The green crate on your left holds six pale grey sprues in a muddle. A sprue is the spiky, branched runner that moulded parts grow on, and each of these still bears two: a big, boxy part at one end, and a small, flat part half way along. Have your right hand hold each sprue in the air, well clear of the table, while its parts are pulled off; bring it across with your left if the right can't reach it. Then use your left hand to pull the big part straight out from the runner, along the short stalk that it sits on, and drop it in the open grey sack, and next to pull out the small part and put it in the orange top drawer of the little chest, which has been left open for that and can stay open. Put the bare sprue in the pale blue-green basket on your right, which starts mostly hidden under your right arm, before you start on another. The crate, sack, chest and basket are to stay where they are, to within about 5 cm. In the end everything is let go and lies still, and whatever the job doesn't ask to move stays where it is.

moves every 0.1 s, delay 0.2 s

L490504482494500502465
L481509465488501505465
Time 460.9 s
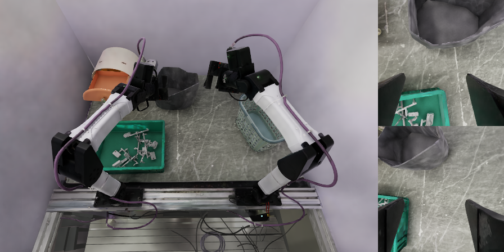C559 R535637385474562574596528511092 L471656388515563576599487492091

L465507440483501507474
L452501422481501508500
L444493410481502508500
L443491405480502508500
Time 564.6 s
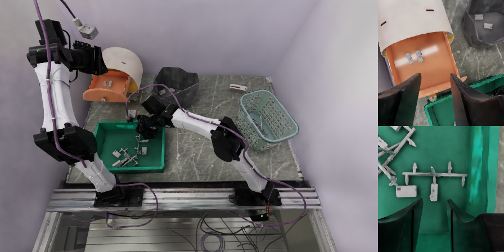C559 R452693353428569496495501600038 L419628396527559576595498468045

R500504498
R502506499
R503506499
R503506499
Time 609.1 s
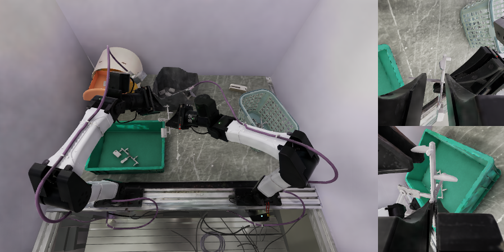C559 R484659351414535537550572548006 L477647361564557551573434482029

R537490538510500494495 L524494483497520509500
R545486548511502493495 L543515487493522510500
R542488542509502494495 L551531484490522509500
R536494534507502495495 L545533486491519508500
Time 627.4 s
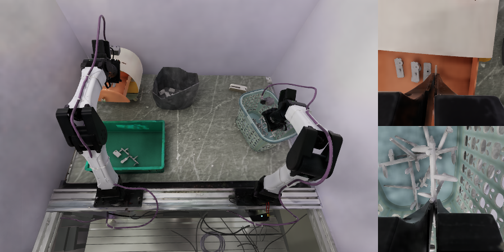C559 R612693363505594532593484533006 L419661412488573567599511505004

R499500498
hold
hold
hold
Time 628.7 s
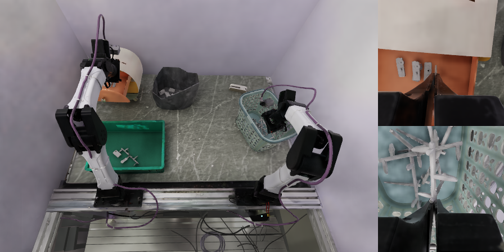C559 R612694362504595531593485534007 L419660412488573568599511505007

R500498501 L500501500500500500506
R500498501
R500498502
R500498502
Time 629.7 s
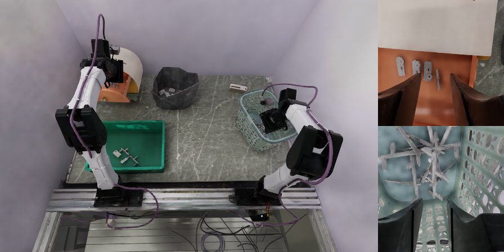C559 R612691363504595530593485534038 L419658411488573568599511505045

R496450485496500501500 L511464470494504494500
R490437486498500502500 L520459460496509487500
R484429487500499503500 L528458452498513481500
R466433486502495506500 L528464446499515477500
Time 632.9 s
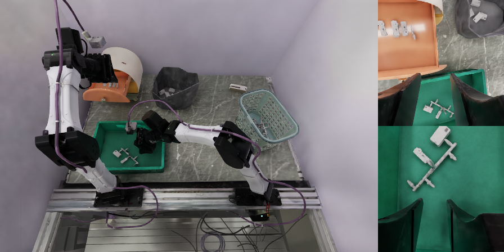C559 R450697335421560488494512599038 L427636388520572567598482489045

R487482499504497508500
R488484499503497507500
R490486498503498507500
R491487498502498506500
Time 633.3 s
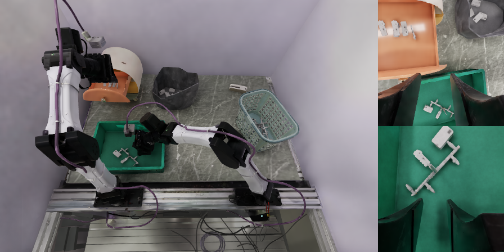C559 R447698334420559487492511599038 L427636388520572567598482489045

R494490497502498504500
R497493497
R499496498
R500496500
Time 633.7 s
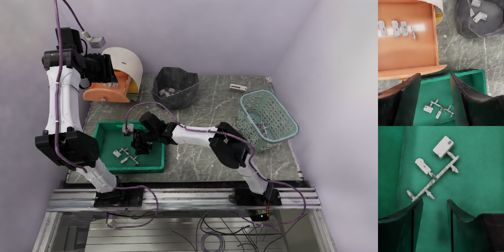C559 R445696334418556486489509599038 L427636388520572567598482489045

R501496501
R501497501
R501497501
R501497501
R501497501
R501497501
R501497501
R501497501
R501497501
R492497502502502502508
R483496503503503504508
R475502501503503504507
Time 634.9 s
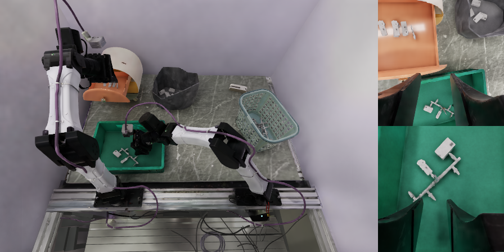C559 R445696333418555486488508599038 L427636388520572567598482489045

R470510498502502503500
R472524496
R478542496498502496500
R488553496496503493500
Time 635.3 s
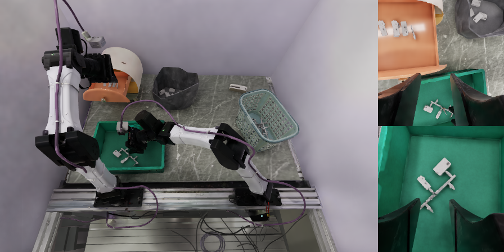C559 R438688333414549488487502599045 L427636388520572567598482489045

R494552497495503492500
R498542498496504493500
R498532499497504495500
R499528499497503495500
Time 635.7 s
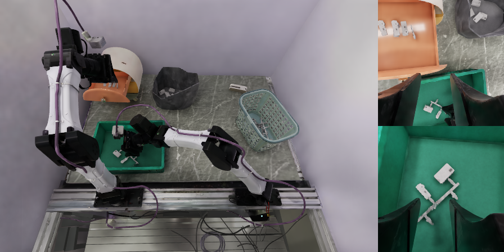C559 R434695332415551487486503599045 L427637388520572566598482489045

R499527499497503496500
R499527499497503496500
R500528499497503495500
R500527499497503495500
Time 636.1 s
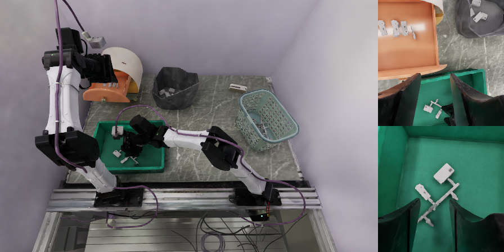C559 R434695332415551487487503599045 L427637388520572566598482489045

R500519499498502497500
R500508500
R499497501
R499494501
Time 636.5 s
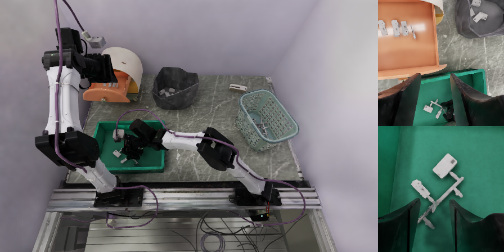C559 R434703331417555488489506599045 L427636388520572567598482490045

R499494501
R500495501
R500495501
R500496501
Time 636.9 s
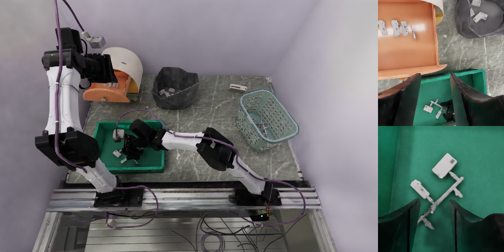C559 R434704332417554488490506599045 L427636388520572567598482490045

R501496500
R501496500
R501496501
R501497500
R501497500500500500460 L500500501500500500505
R501497500500500500460 L500500501500500500505
R501497500500500500466
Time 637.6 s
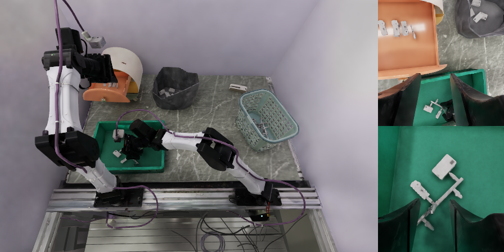C559 R433703332417554488490506599040 L427636388520572567598482490046

R501497500500500500495
R501497500
R501497500
R501492500 L517498497498503493500
R502485500500500499496 L534495493496506486500
R504476499499500497496 L557493492495510478500
R505468499499500497496 L575491491495512473500
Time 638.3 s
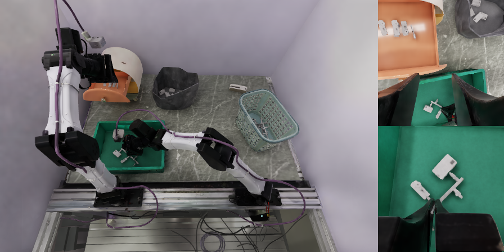C559 R434703332417554488490506599005 L427636388521572566598481489049

R501448504500504502496 L593495492495515470500
R497431510502507509496 L600500490494516469500
R509419516502515515496 L599508487493516471500
R521415520502522520496 L596508486493515473500
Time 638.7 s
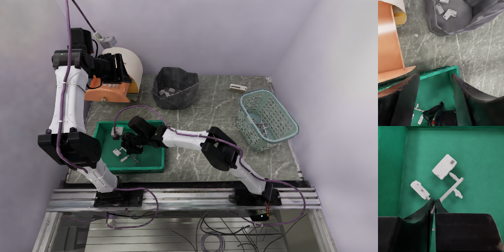C559 R435695331418555488491507599005 L446636386541568560591463480049

R548429518499529522496 L580507486494513478500
R564442520497534523496 L566505487495511481500
R576454523495537525496 L543500490497507486500
R578456526495538528496 L528497492498504490500
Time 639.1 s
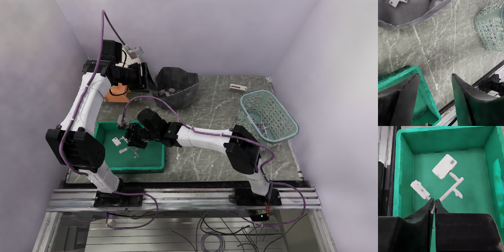C559 R445672332410542503506505600005 L472643382562563547578444473049

R575453527495537532496 L517492494499503493500
R574450528495536535496 L513491495500503494500
R563446538495534540496 L511492494500503495500
R554447547495533543496 L511493494500503495500
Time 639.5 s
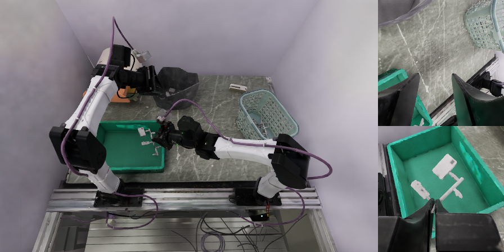C559 R473661334408524532536514592005 L478645381567560544574439472049

R536460563495531540496 L511493494499503496500
R524475572494528536496 L511494494499503496500
R512498568494523525496 L509495494499503496500
R505520560493518516496 L506496496499502497500
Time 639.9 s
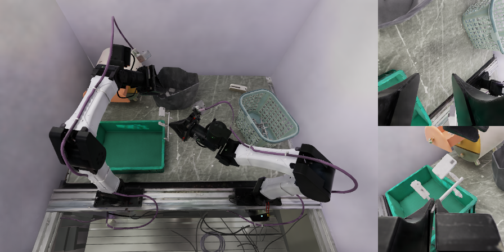C559 R491645349422489562555536576005 L479644380568559543572437471049

R499517538495511510496 L502497498
R497504523498506508496
R497493513500504507496
R497491511501503506496
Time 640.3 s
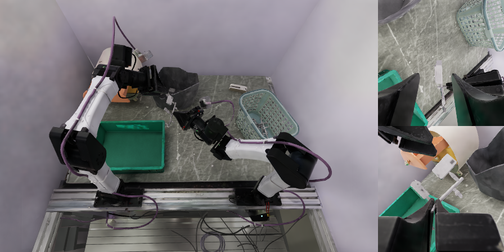C559 R493653361432488572561546565005 L481643379571558541570435471049

R497496510500503504496
R497499510500503502496
R497502509
R498506507
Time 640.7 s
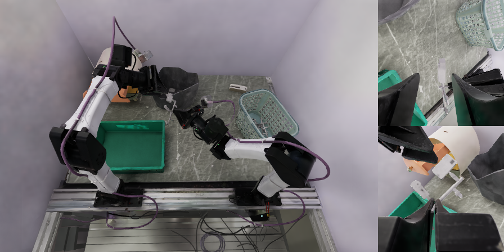C559 R493649362433484573559548565005 L481643379571557541570435471049

R500507504
R500503501
hold
hold
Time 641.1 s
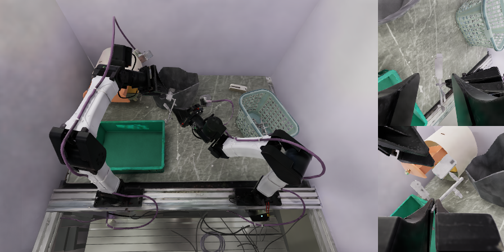C559 R492650365435484574560549563005 L481643379571557541570435471049

hold
L504500505501499499500
L509499510501498498500
L514503513
L519509515
L519515515
L518521516498499501500
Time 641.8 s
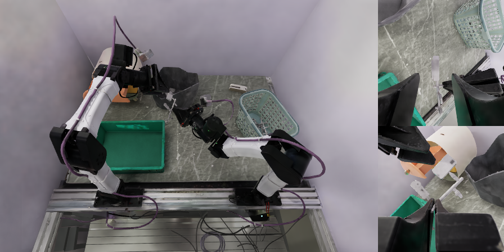C559 R492650365435484574560549563005 L484641380572555542568434469049

L513525515497499502500
L510527513495499502500
L506522511496498502500
L503517509497498502500
